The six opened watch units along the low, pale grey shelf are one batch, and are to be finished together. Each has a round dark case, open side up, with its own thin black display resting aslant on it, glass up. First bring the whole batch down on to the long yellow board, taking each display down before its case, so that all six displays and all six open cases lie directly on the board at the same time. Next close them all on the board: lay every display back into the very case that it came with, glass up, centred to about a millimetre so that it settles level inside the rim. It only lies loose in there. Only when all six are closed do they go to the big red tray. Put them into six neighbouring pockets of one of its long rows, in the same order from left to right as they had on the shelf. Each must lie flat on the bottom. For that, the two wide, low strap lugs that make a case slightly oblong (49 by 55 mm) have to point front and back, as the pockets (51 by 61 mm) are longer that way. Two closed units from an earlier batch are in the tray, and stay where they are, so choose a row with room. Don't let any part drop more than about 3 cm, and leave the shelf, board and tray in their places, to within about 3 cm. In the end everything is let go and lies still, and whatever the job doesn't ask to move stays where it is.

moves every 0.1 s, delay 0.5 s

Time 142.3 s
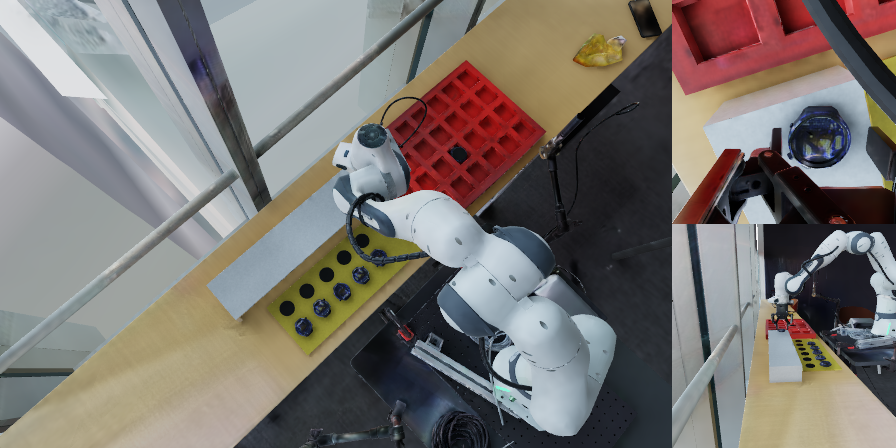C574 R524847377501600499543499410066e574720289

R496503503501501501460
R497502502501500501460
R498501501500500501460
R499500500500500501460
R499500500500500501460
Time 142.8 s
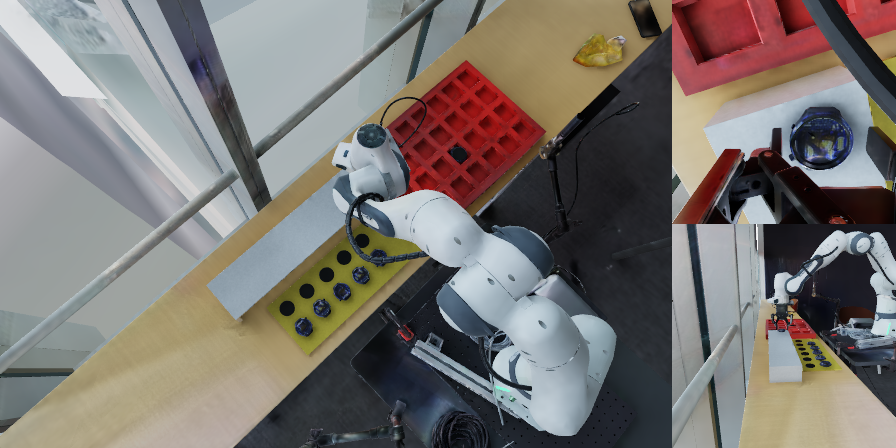C574 R524848378502600499543499410063e574721289

R499500500500499501460
hold
hold
hold
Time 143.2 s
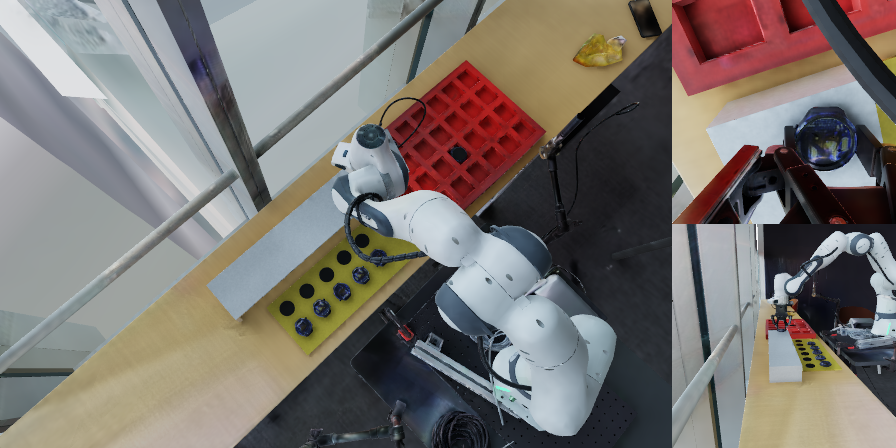C574 R523848378501600500542499409049e574721290

hold
R501488499500500500490
R502476499500501500490
R507468492500510500490
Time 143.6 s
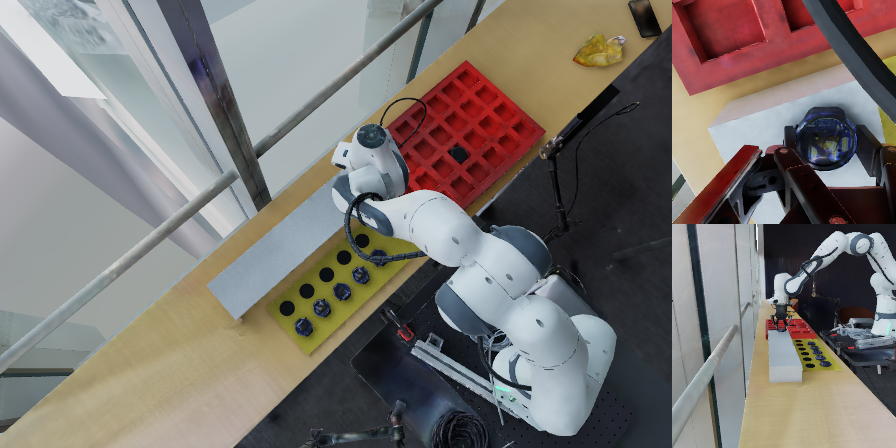C574 R523848378500600500542500409049e574721290

R513461484499518499490
R522465472499525499490
R529472461498528498490
R534482454497529498490
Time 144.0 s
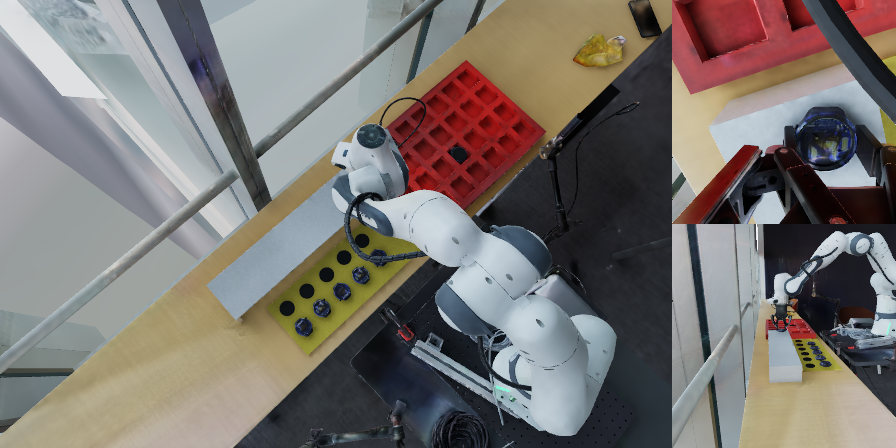C574 R522848379500600500542500409049e574720289

R536489453498529499490
R536495454499530499490
R535498455499530500490
R533502455499530500490
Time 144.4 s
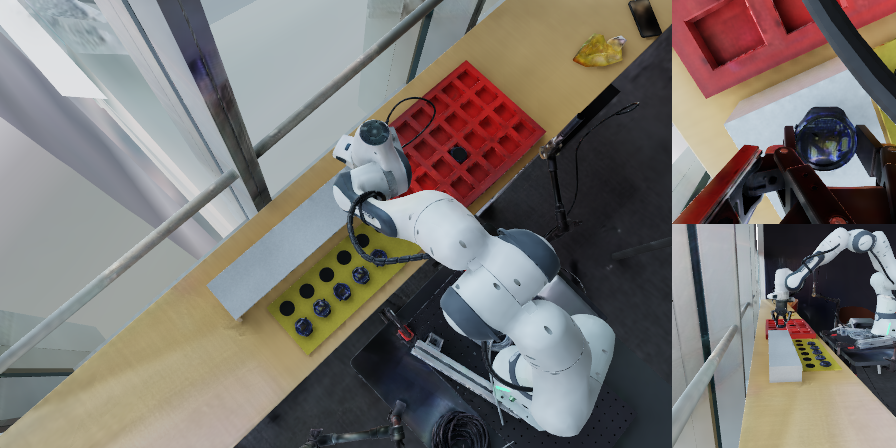C574 R524840377499600502525502403049e576716286

R532505456499530500490
R531509458499530500490
R529511460499531501490
R528514462499531501490
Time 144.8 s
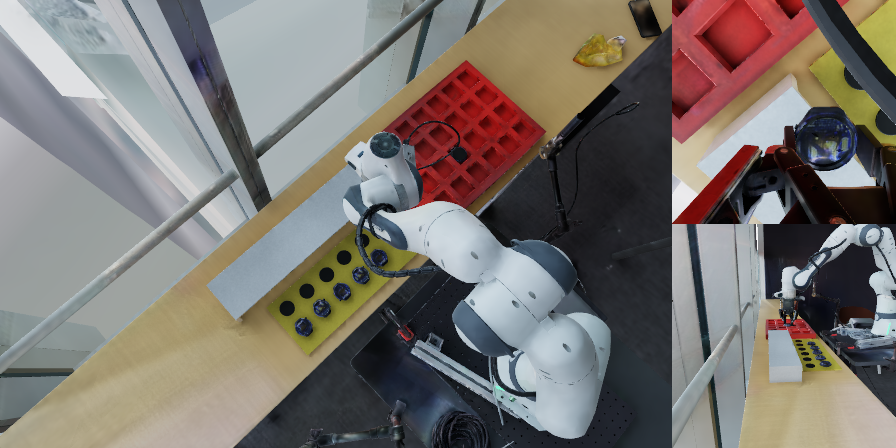C574 R532840367500600501498501400049e579710279

R527516464500530501490
R525518466500530500490
R524519467499530500490
R518512475499522500490
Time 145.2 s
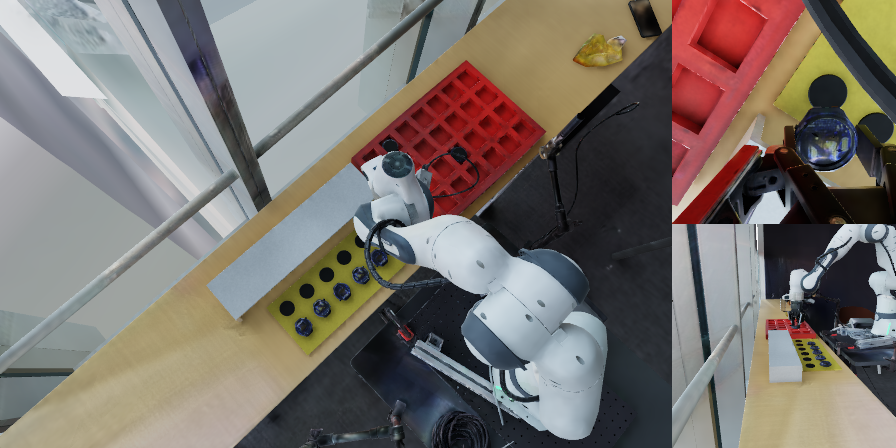C574 R539844358501600500470501405049e581706275

R515513480500519500490
R513513484500516500490
R511515484500516500490
R510514486500513499490
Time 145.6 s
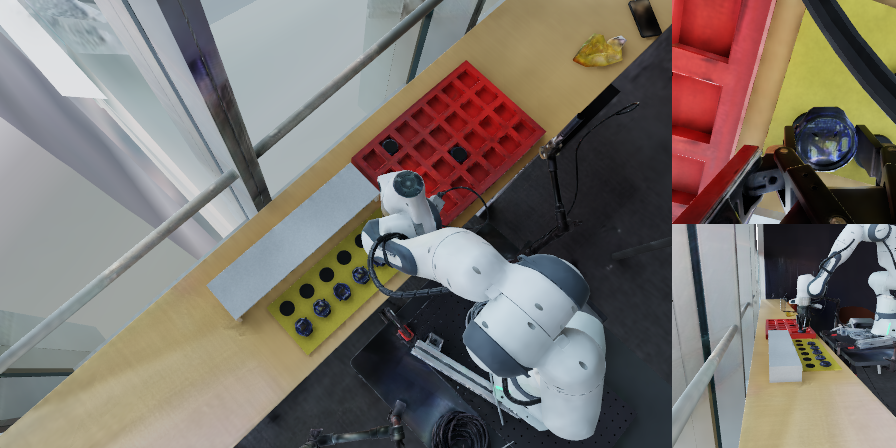C574 R545851349500600500444500417049e581706273

R508513490500509499490
R506512493500506499490
R504511494500504499490
R504510495499503499490
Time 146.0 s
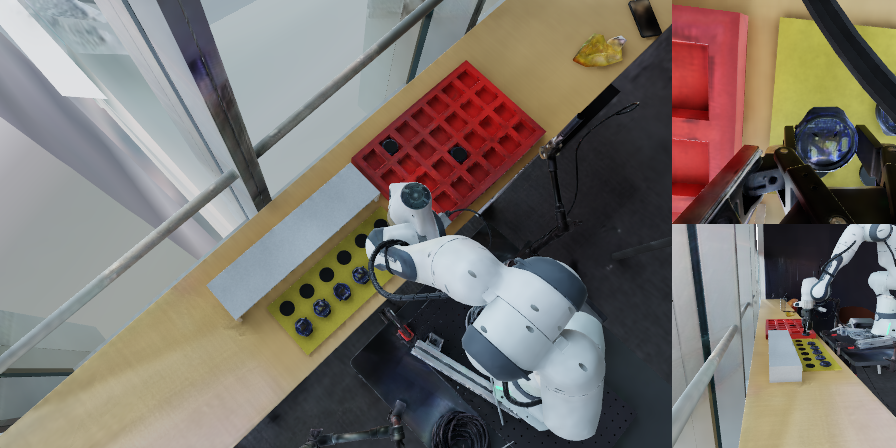C574 R548856345499600500432499427049e580706272

R504510496
R504510497
R503508499
R502505500
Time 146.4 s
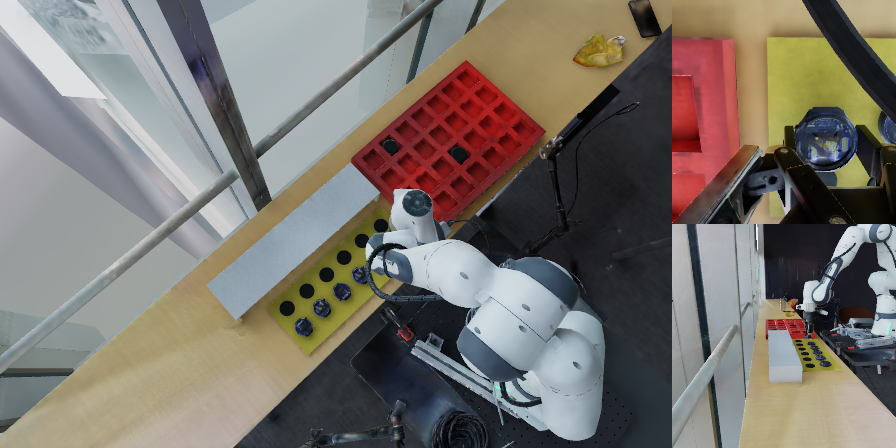C574 R549860343500600501428500431049e578708272

R501502500
hold
hold
hold
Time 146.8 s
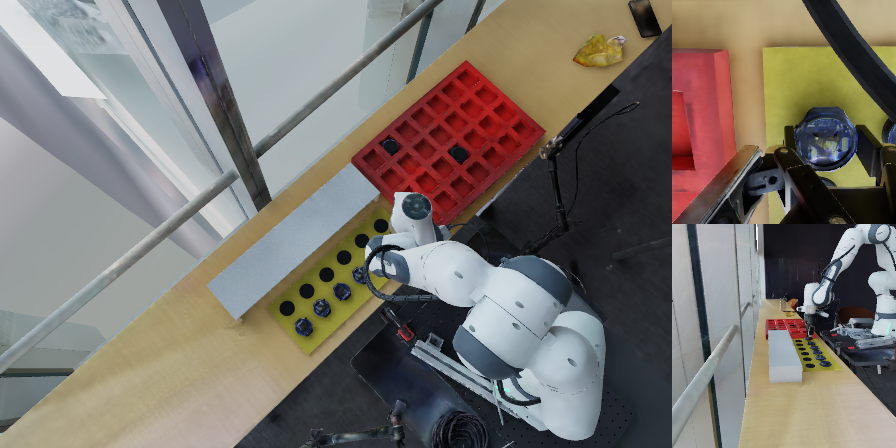C574 R550863342500600500427500432049e576709273

R501500500500500500518
R500501499500500500518
R500500499500500500518
R500500499500500500512
R497490503
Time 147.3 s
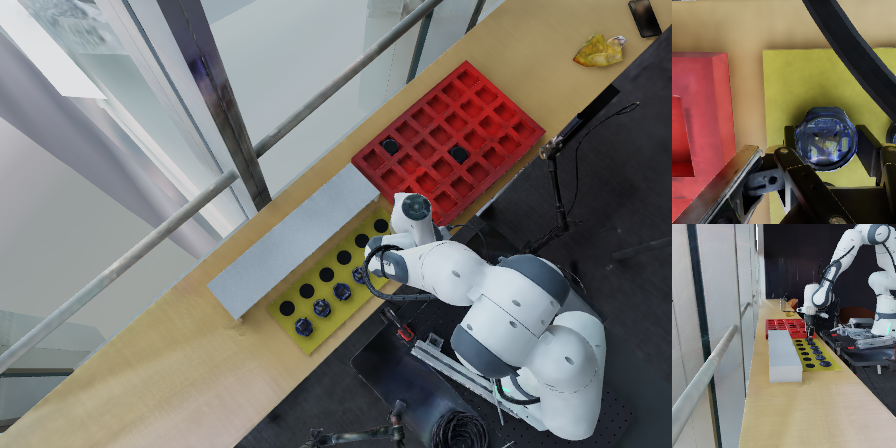C574 R550863342500600500426500432049e576710273

R495480506
R486478515
R480480520
R482485515
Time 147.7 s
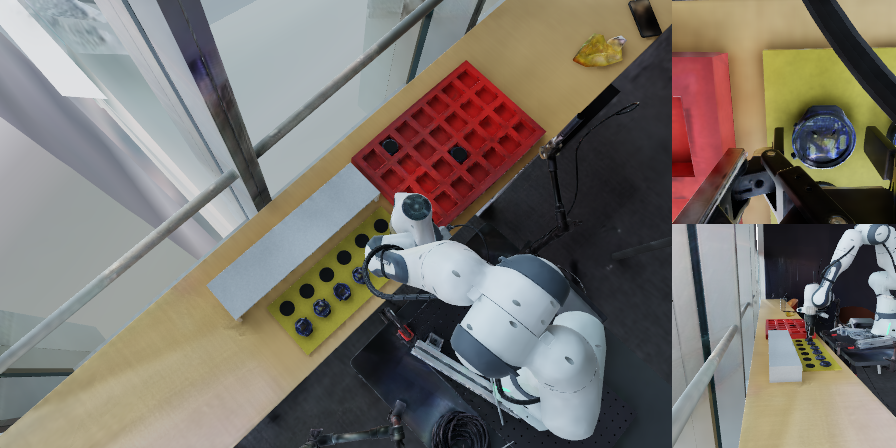C574 R550863342500600500426500432067e576710273

R484492515
R487499514498501497500
R489503515499501497500
R491505515499502496500
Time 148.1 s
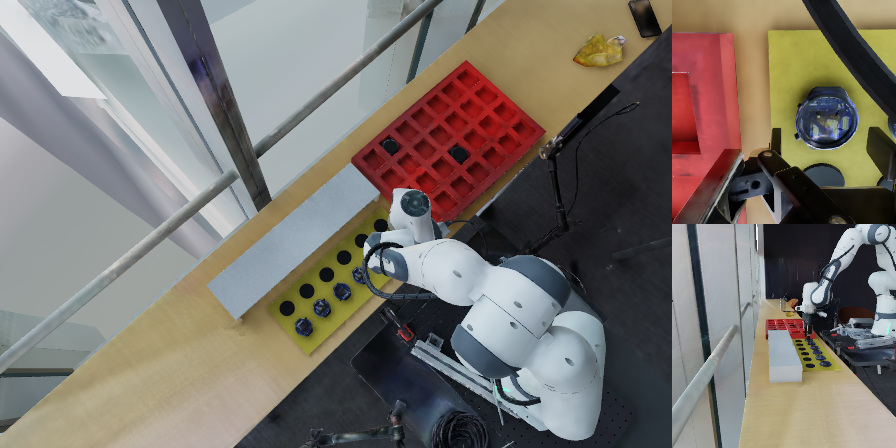C574 R547860347499600501427500431067e576709273

R494508512499502496500
R497510508499502496500
R498511505499502497500
R499512502498502497500
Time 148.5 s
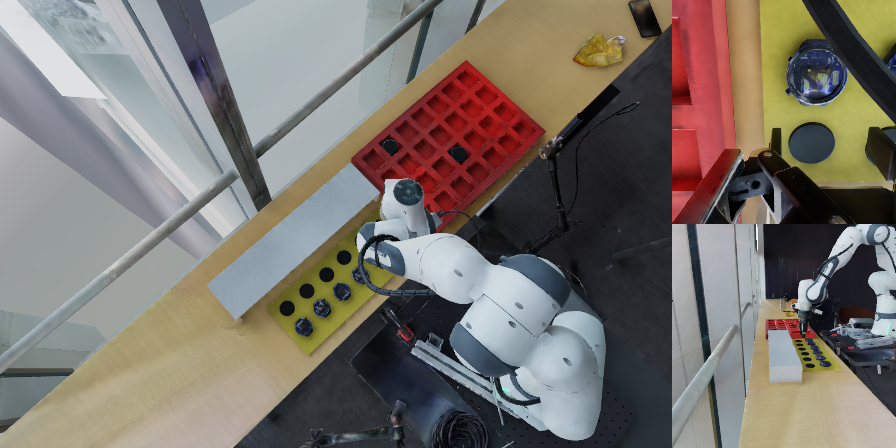C574 R541857351497600501428498431067e575711274

R498511502498502498500
R497511502498502498500
R498508501499502498500
R498505500499502499500
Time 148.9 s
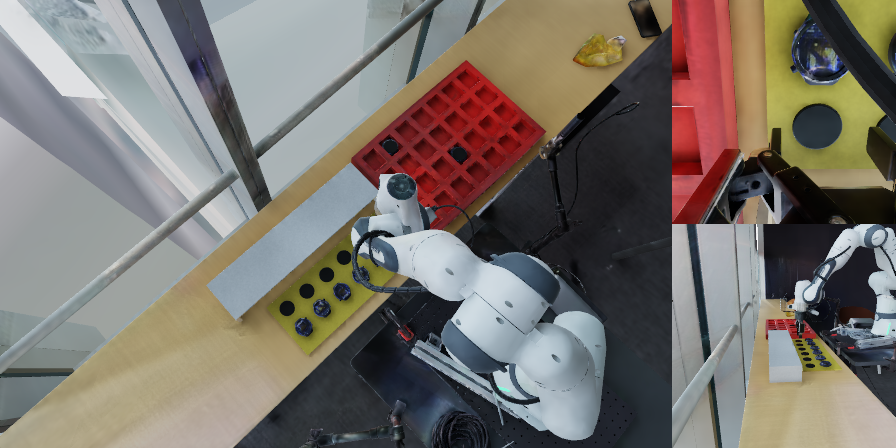C574 R539859354498600501428500431067e573714275

R499503499499502499500
R499501498499503499500
R499500498499503499500
R499500498499503499500
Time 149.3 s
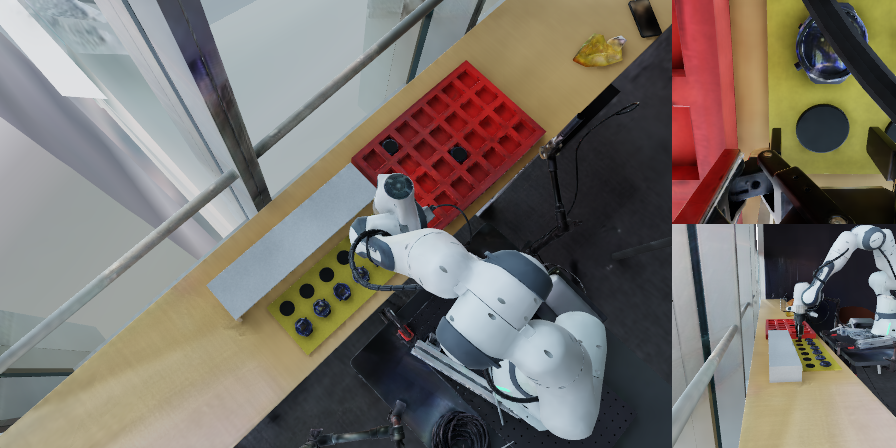C574 R539862355499600501428500431067e571716276

hold
hold
hold
hold
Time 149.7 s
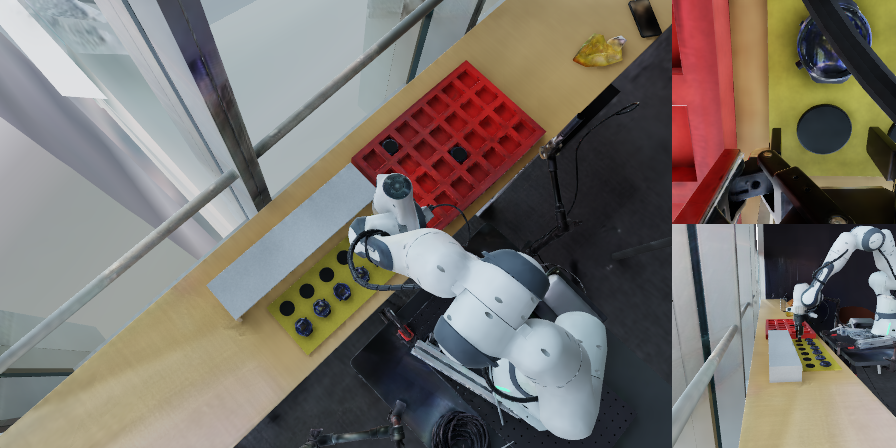C574 R539863355499600501428500431067e570716277

hold
hold
R501502500
R502504500
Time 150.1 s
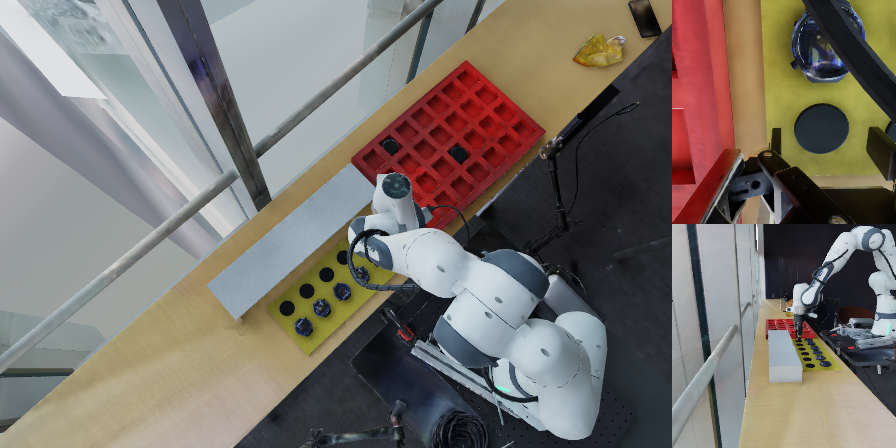C574 R538863355499600500426500433067e570717277

R502505500
R501506500
R500505501
R499504501
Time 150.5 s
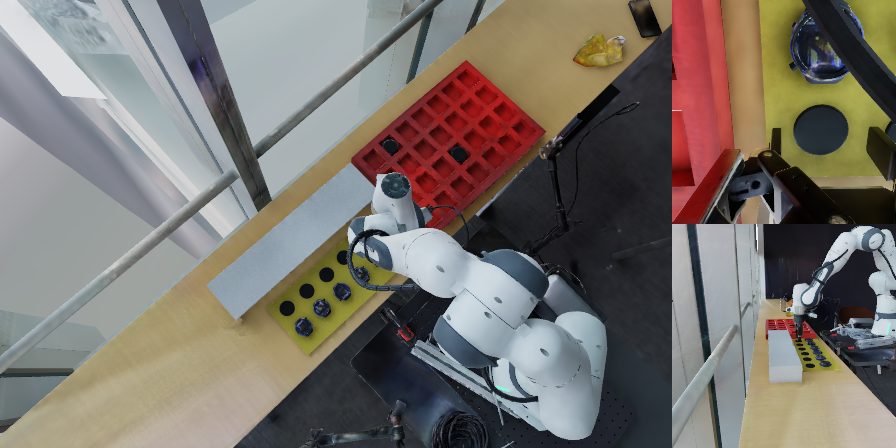C574 R538863355500600500426500433067e570717277

R499502501
R499502501
R498501501
R498501501
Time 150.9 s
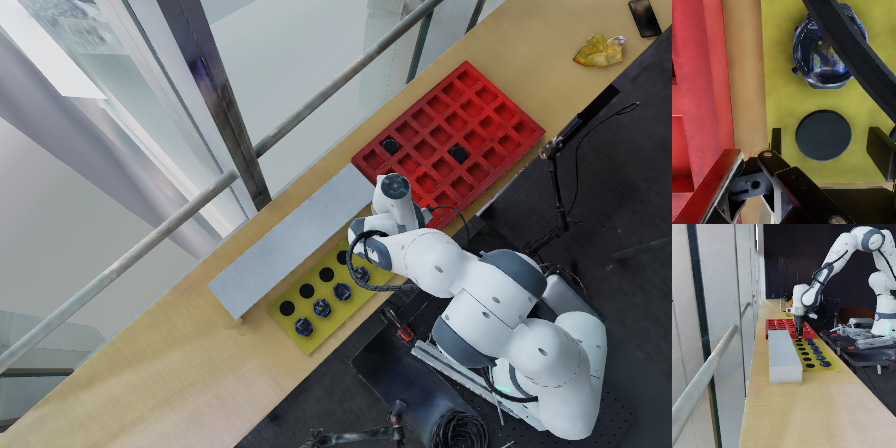C574 R539864354501600500426501432067e570717277

R499501502
R499501502
R500501502500500501460
R500500502500500501460
R499500501500500501460
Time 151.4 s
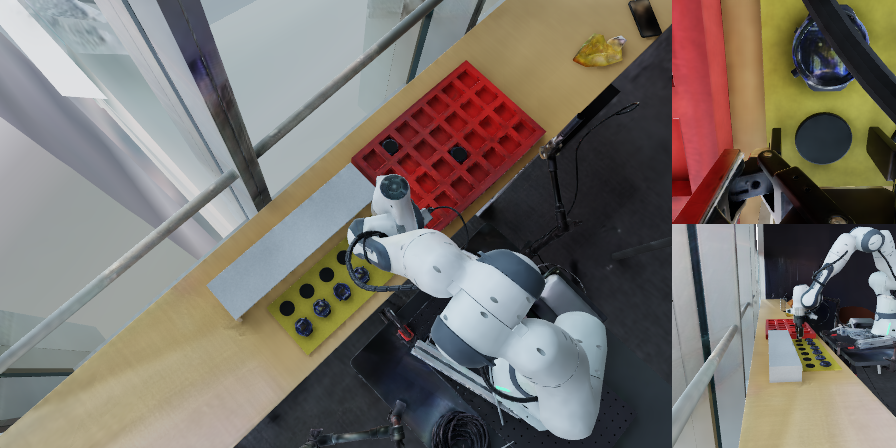C574 R539865354501600500427501432067e569718277

R499500501500499501460
R499500500500499501460
R500500500500499500460
R500500500500499500460
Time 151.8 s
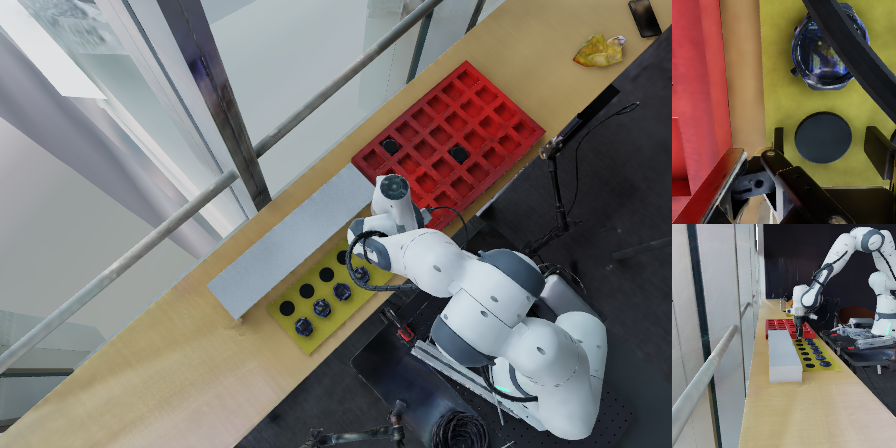C574 R539865355501600500426500433054e569718277

R500500500500499500460
hold
hold
hold
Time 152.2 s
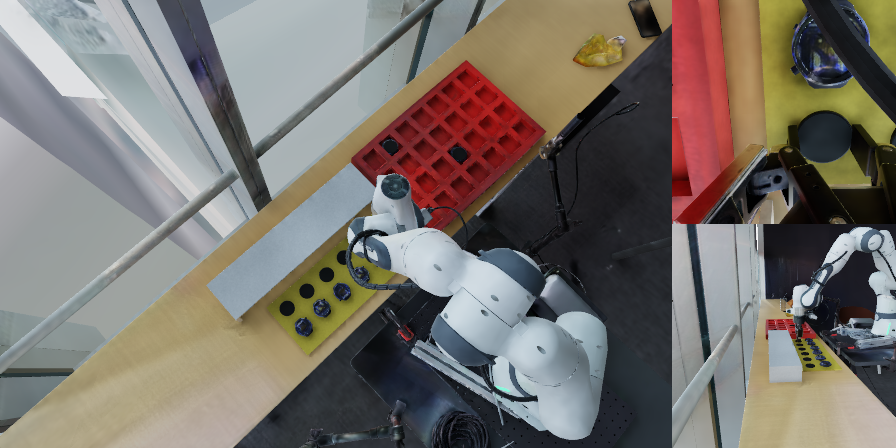C574 R539865355500600500426500433043e570718278

hold
R501488499
R502476498
R511471489
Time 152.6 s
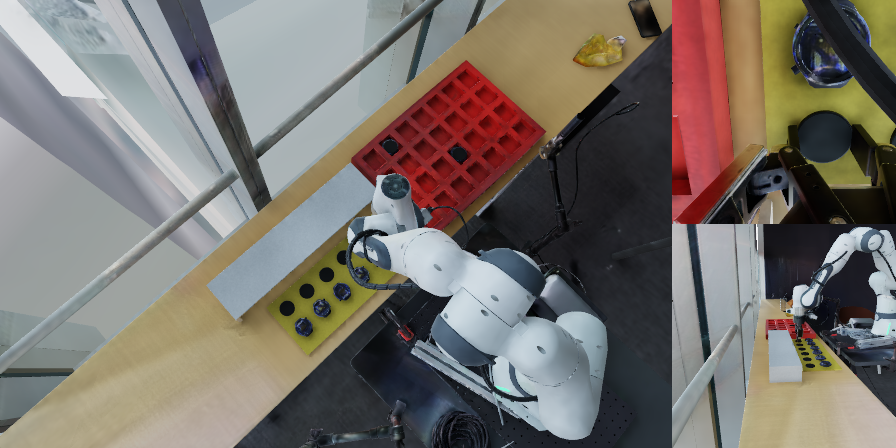C574 R539865355500600500427500432043e570718278

R519468479
R520474475
R524481470
R524486470
R525490472
R523491475
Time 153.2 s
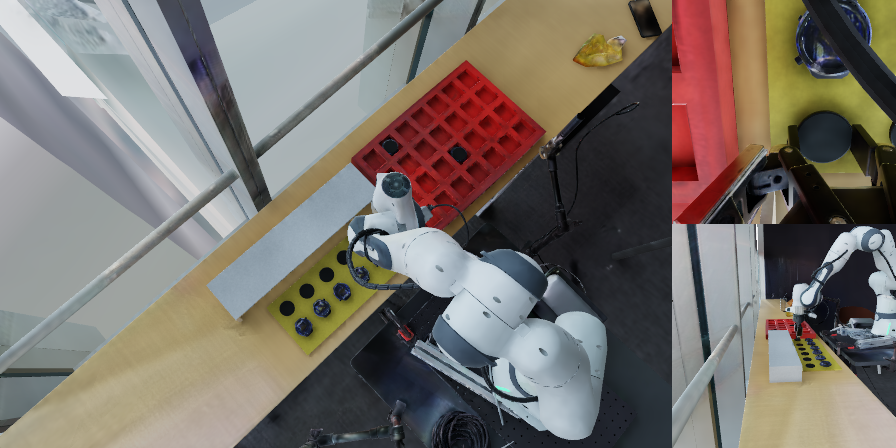C574 R539861356499600501427500432043e571716276

R518491480
R515492483
R512494486
R512496486
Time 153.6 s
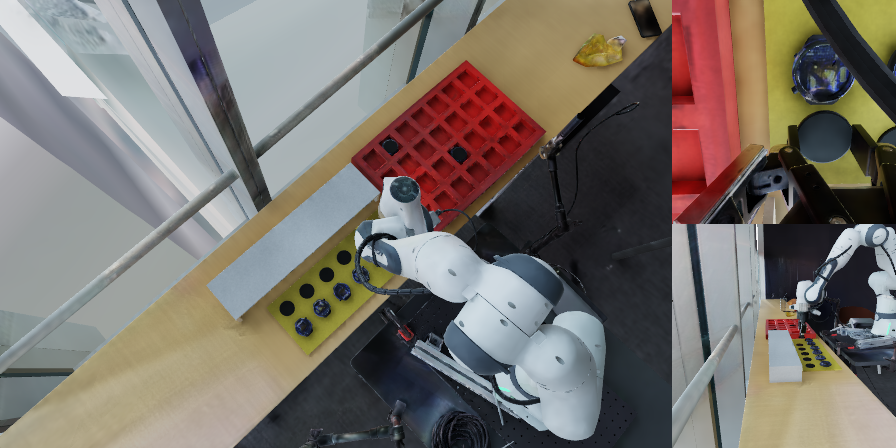C574 R544859350499600500426500433043e574711274

R511497486
R510498486
R508498486
R506497487
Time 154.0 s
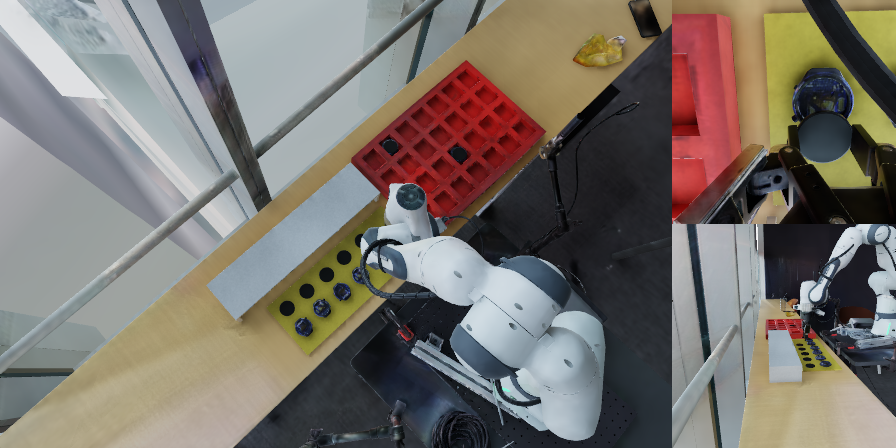C574 R547859346500600500426500433043e576709273

R504495489
R503494490
R502493491
R502493492
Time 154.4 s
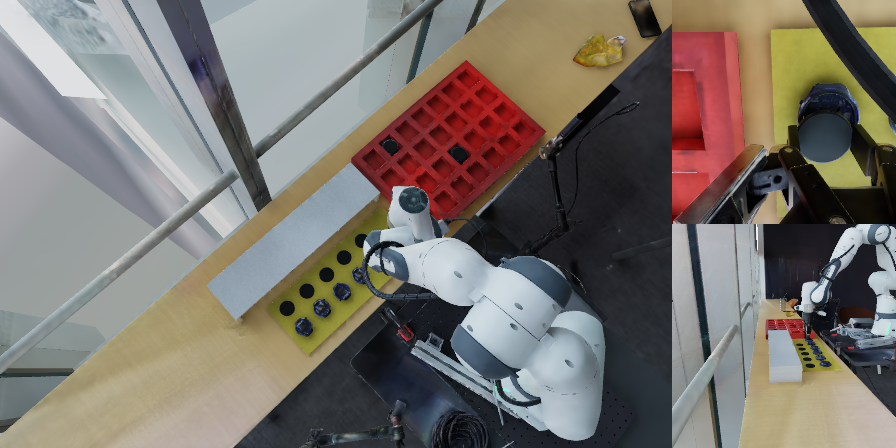C574 R549860345501600500426501432043e576709272

R502493492
R502494492
R501495494
R500497496
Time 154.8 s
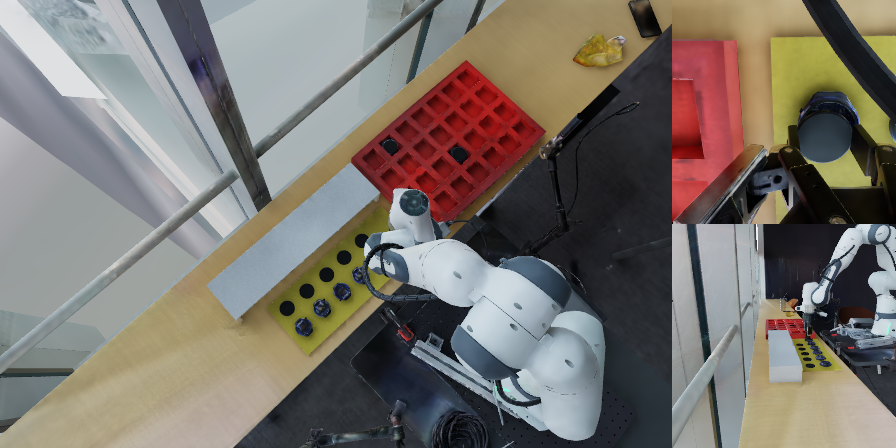C574 R550861344501600500427501432043e576709272

R500499498
hold
R500502501
R500502502
R500502502
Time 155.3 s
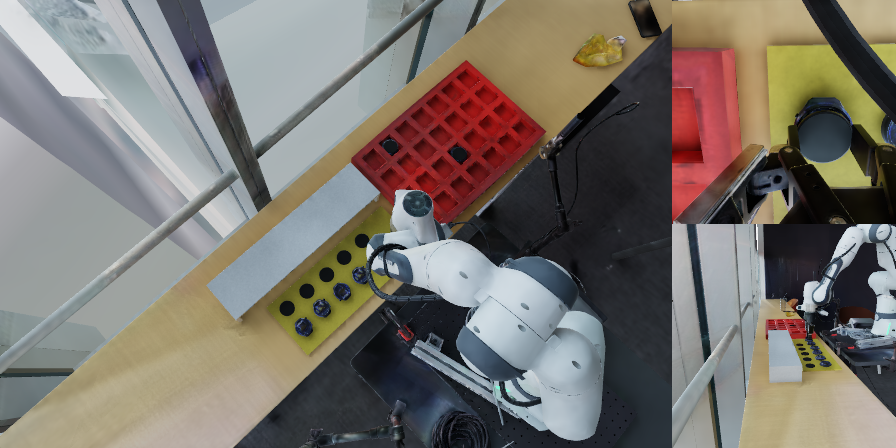C574 R550859342500600500426500432043e578707272

R500502502
R500502502
R500502502
R500502502
R500502502
R501503502
R501504502
R500505502
R500505502
R498504502
R497503502
R497502502
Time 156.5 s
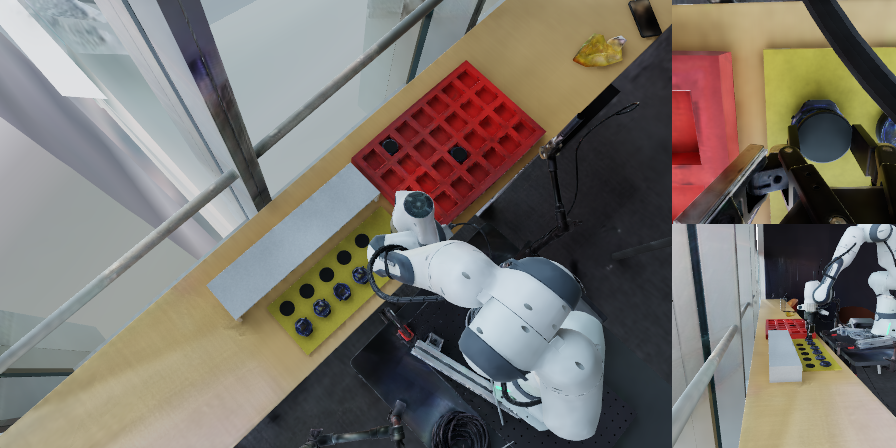C574 R551859342500600500427500432043e578707272

R497502502
R497502502
R498501502
R499501501
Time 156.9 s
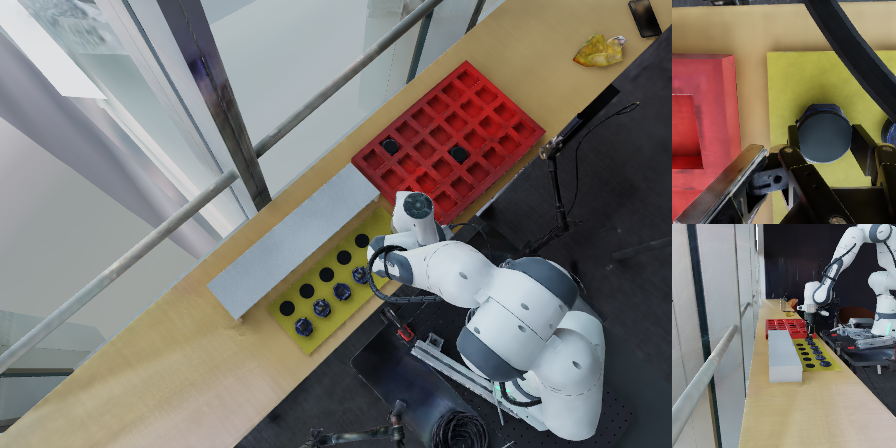C574 R551860342501600500427501432043e578708272

hold
hold
hold
hold
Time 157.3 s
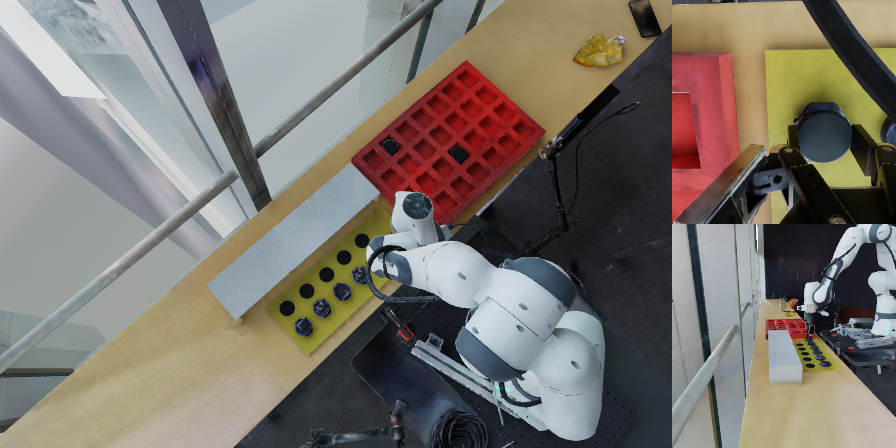C574 R550860342500600500426500432043e577708272

hold
hold
R500500500500500500514
R500499500500500500508
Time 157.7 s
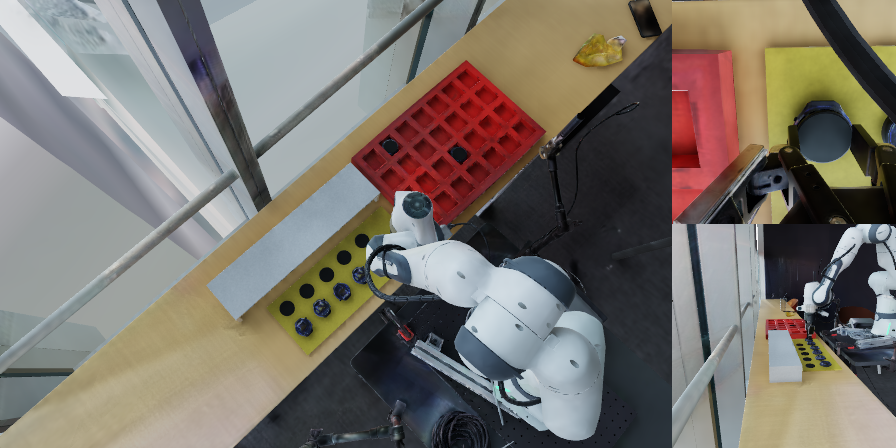C574 R550861342500600500426500432043e577708272

R500498500500500500508
R500497500
R500497500500500500482
R500497500500500500482
R500498499500500500485
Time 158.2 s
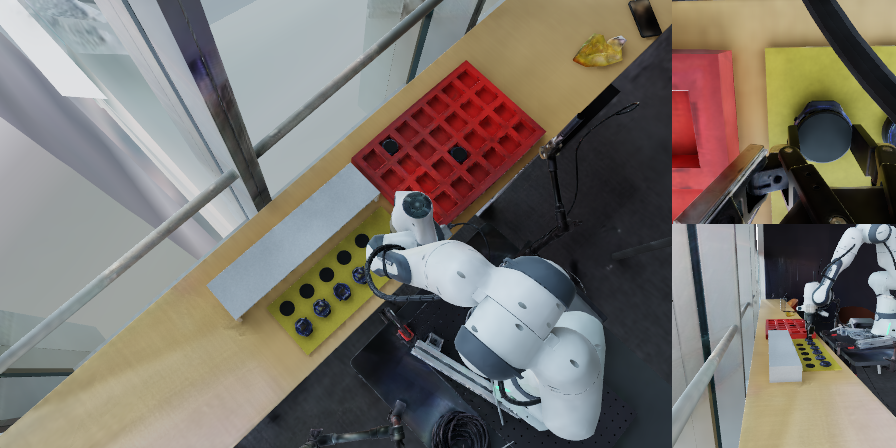C574 R550861342500600500427500432049e577708272

R500498499500500500494
R501500499
R501502499
R501502499
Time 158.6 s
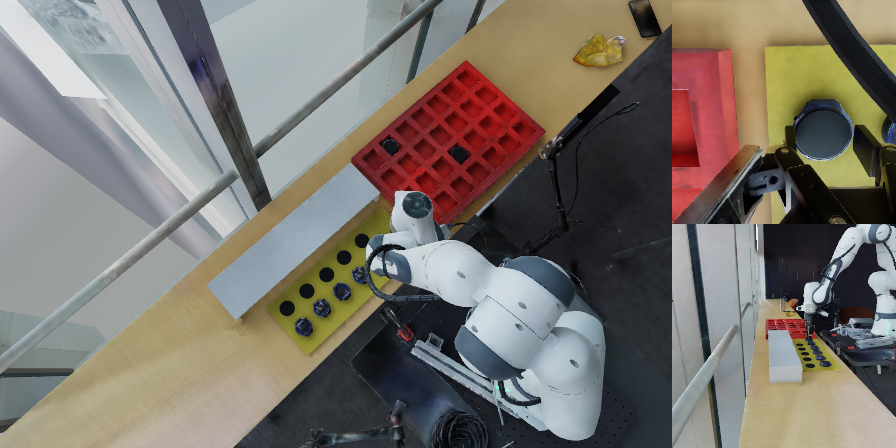C574 R550861342500600500427500432039e577708272

R501502499
R501503499
R501503499
R501503499
R501502500
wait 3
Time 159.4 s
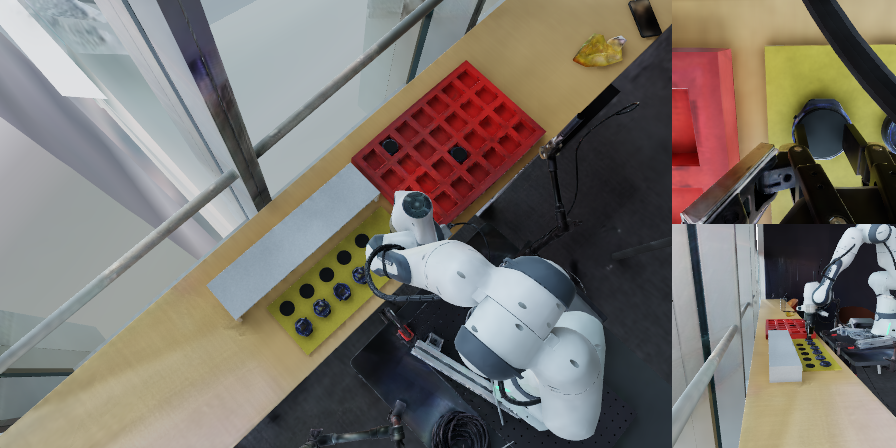C574 R550861342500600500426500432032e577708272

hold
R501498500
R501494500
R501491500
R501488500
R489487500500500500532
R477486500500500500532
R462486498500500500528
R453489497499501499520
R453492497499501498511
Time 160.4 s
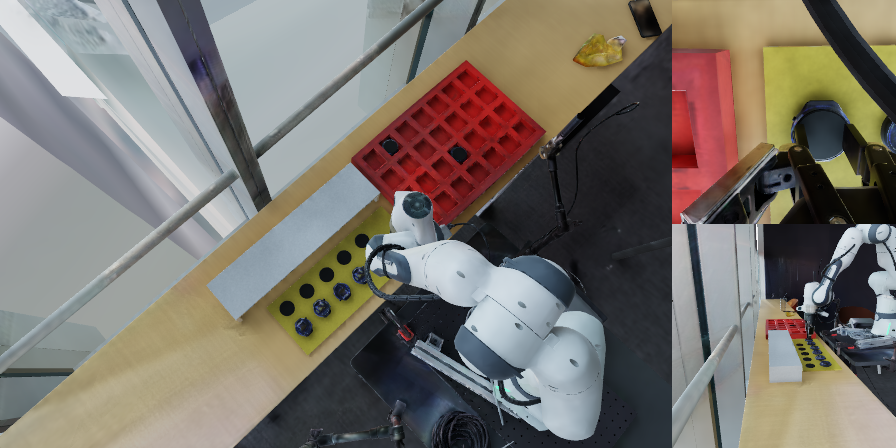C574 R550861342500600500426500432032e577708272

R468496499499502497500
R474500501499502497500
R479502502499502496500
R479502502499502497500
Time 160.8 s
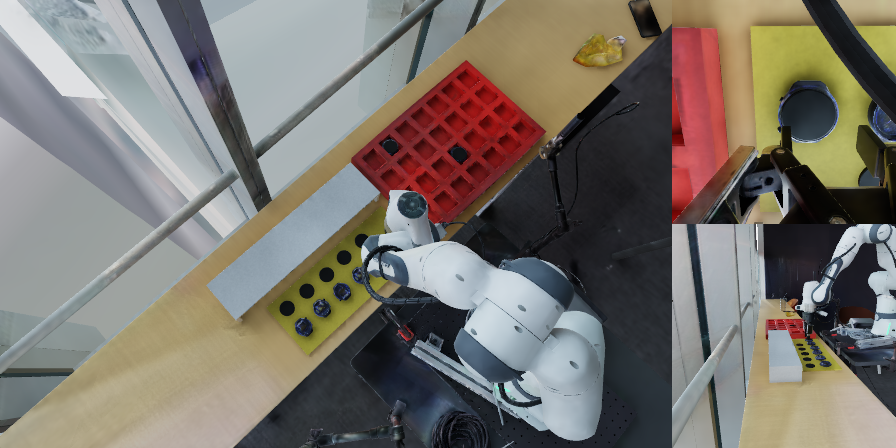C574 R542858342498600501427499431061e576709271

R479501501499502497500
R484500500499502497500
R488503499499502497500
R491504499499502497500
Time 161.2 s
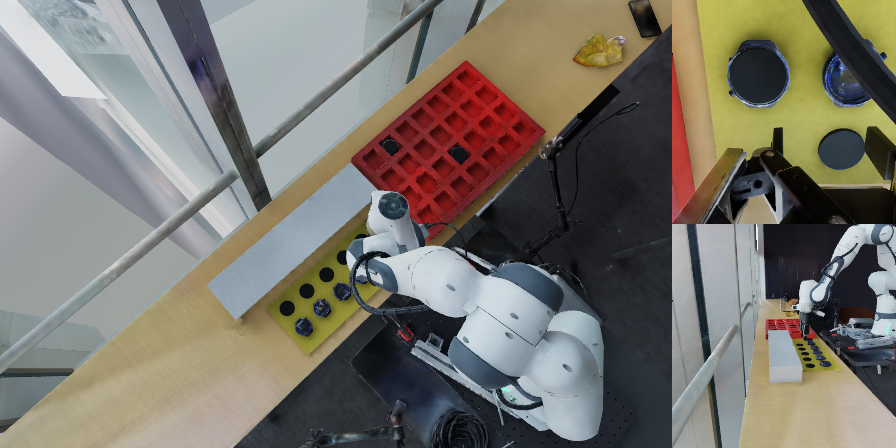C574 R532858342497600501428499431064e573711269

R493506498498502497500
R493507498498502497500
R492507498498502498500
R492507499498502498500
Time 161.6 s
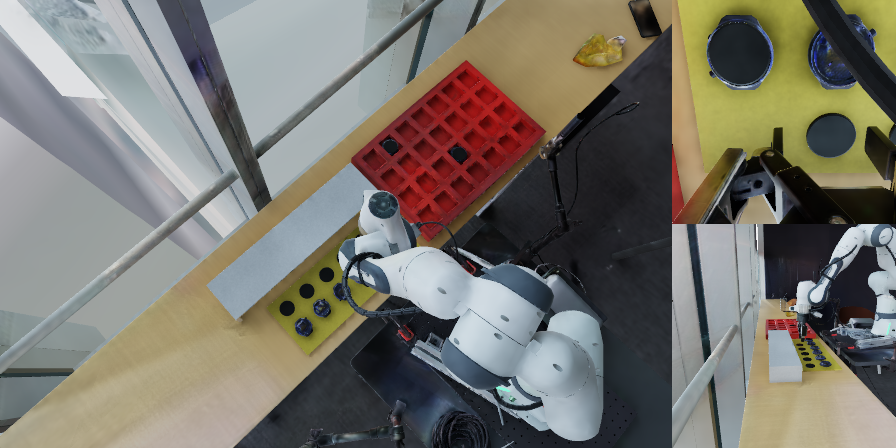C574 R528859343498600501428499431064e570713269

R493504499498502499500
R494502499498503499500
R494499499498503499500
R494498499499503500500
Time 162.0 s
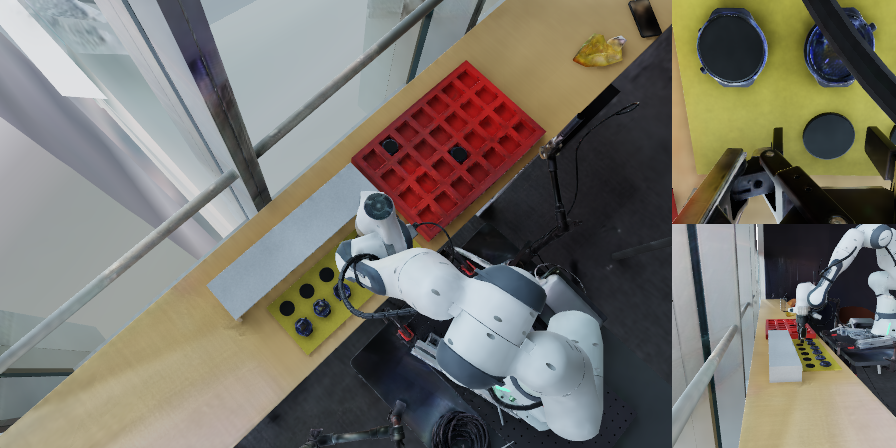C574 R527862343499600501428500431064e569715269

R495497498498503500500
R495497498498503500500
R496497498498503499500
R497498499
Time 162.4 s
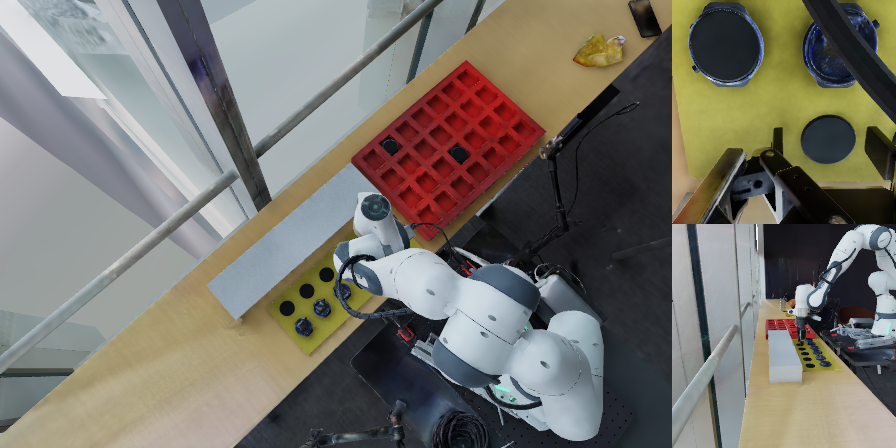C574 R526863343500600501428501430064e568717270

hold
R502499501
R503500501
R504500501
